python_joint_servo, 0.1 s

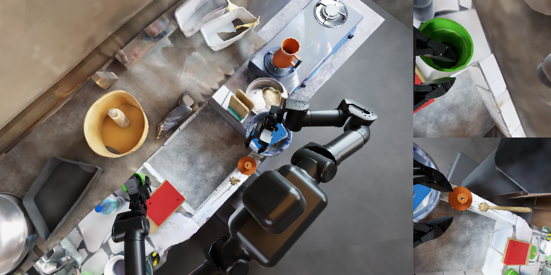R joints 43 -69 -27 -149 -11 19 76, 192 -185 295, -20 55 -81, 94 35 1, 53. L joints 54 105 40 -112 93 34 5, 485 318 262, 50 -28 -82, -49 -87 0, 35. Camera 245 97 1472, 13 -13 -98, -71 -70 0
right.servo_j([0.744, -1.204, -0.466, -2.594, -0.194, 0.338, 1.325])
right.gripper.move(0.053)
left.servo_j([0.949, 1.824, 0.695, -1.954, 1.617, 0.594, 0.088])
left.gripper.move(0.035)

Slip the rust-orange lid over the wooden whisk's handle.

right.servo_j([0.702, -1.710, -0.183, -2.566, -0.330, 0.233, 0.876])
right.gripper.move(0.060)
left.servo_j([0.949, 1.825, 0.695, -1.952, 1.617, 0.594, 0.086])
left.gripper.move(0.036)
